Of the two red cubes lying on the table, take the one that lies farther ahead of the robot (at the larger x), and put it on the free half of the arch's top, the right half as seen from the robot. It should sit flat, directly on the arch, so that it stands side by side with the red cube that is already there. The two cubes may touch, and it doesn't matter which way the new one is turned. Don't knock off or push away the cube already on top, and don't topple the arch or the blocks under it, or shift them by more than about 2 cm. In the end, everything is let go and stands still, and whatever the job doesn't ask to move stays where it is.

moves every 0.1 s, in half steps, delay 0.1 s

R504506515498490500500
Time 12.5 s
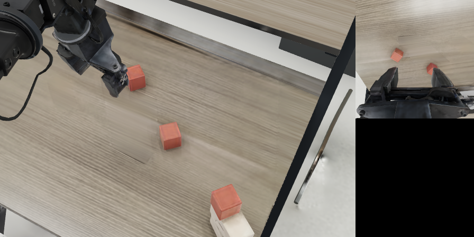C555 R476602343513598514420502560051

R506510531498480502500
R509520550496472501500
R512522562496466501500
R511524566495464503500
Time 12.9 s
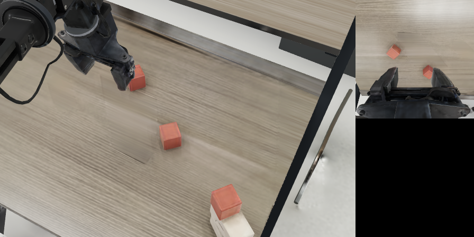C555 R478605348512599510411506546051

R509526566497464506500
R511530564497466506500
R511534564495466505500
R510538562495466505500
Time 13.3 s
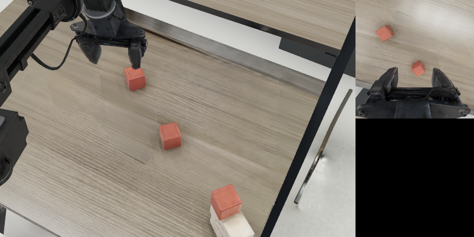C555 R479612361508599507402507518051

R510542558495466505500
R509548552495466507500
R508550545495466505500
R504530529499482504500
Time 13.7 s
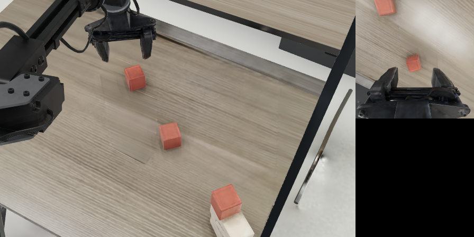C555 R481621371505600502401505491051

R503526521499484504500
R503526523501478506500
R503526525501480506500
R504516517501490504500
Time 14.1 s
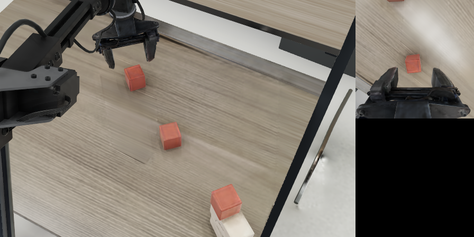C555 R482628374503600499403503475051

R503512510501490504500
R503510510501486504500
R503510510501488504500
R503510510501488504500
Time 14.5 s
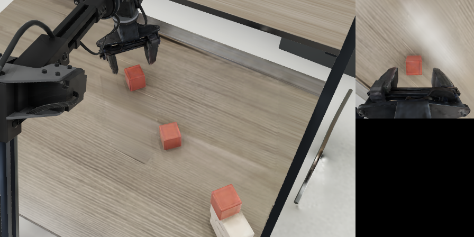C555 R482632376503600497406501465051

R501502510504494503500
R501502508
R501504508506502503500
R501508506506502503500
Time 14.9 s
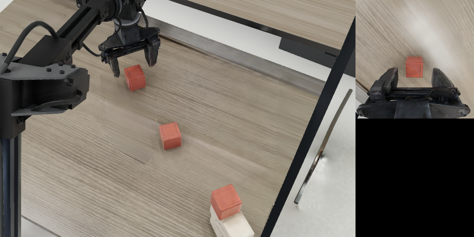C555 R482634376502600495408500461051

R501506506506502503500
R501500506506502503500
R501498506506502503500
R499498506
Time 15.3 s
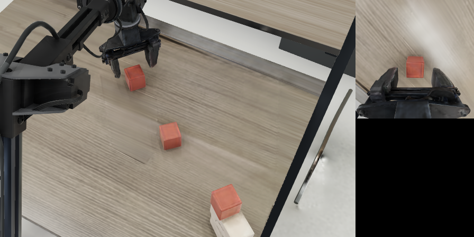C555 R482635376503600496408501461051

R501498504
R501498504
R499496504
hold
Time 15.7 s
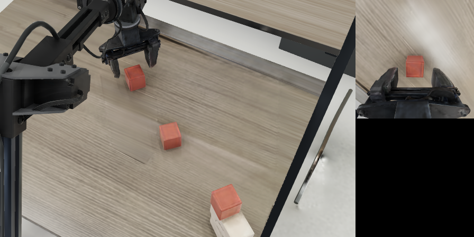C555 R482635377502600497408501462051

hold
R502510498
R503520494
R501518494
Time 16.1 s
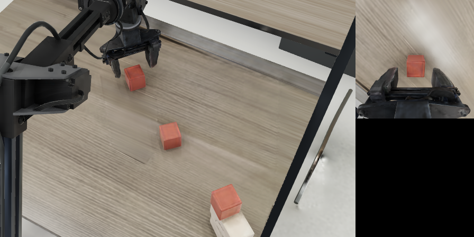C555 R482636377502600499407501462051

R501514496
R500516498
R500518498
R501516496
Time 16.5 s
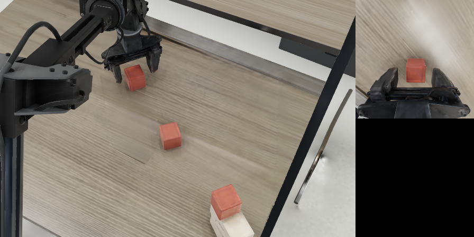C555 R482639376502600499407501462051

R501518496
R500518498
R498514500
R498506500498500502468
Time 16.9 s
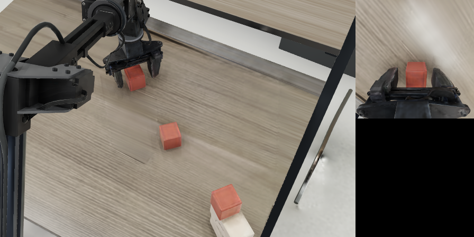C555 R483642376502600499407501462051

R500504498498500502468
R500502498500500502481
R500500500500500500491
R500500500498498500491
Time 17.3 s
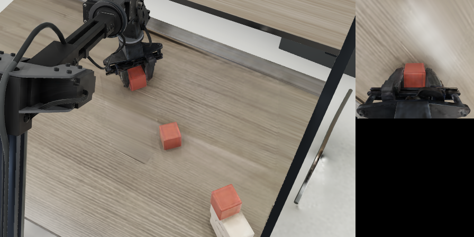C555 R483642376501600498407500462029

R500500500500500500491
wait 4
R503480490498498500490
R509458481
R520442458
R530428444
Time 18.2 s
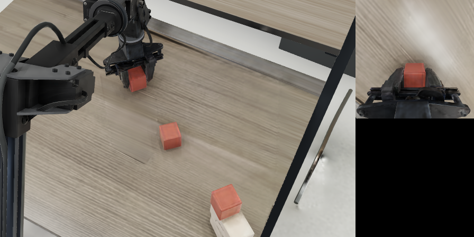C555 R483639373500600496408499461028

R538430428
R541434421502498498490
R539446425
R535456434
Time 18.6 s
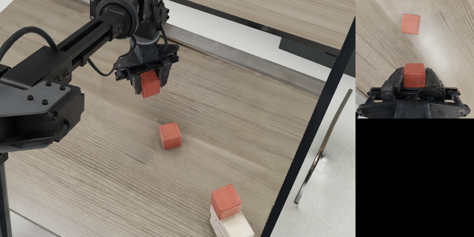C555 R490627360499600497408498460028

R530464440
R530466440
R533466436
R531470438
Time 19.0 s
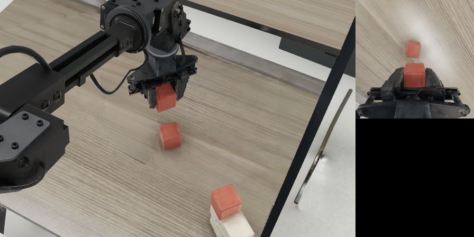C555 R496621348499600498408498460028

R533472436
R531474434498498498490
R531476436
R531478436
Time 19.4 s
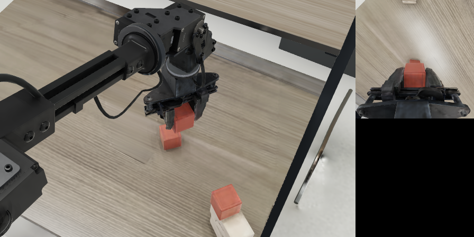C555 R502616336499600498409498459029

R534480430
R532480432
R532484430
R532486430
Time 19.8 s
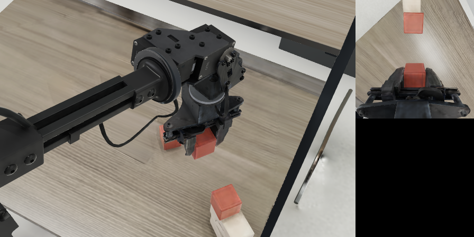C555 R508613324498600498409498459029

R532488432498500498490
R532492432
R527496435
R524498445
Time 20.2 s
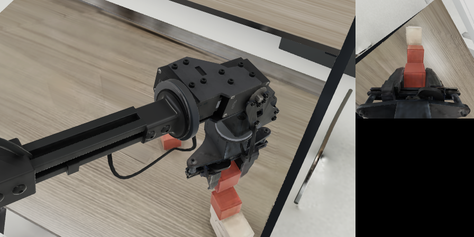C555 R515612312498600498409498458029

R515496462
R510500469
R510506471
R510506473
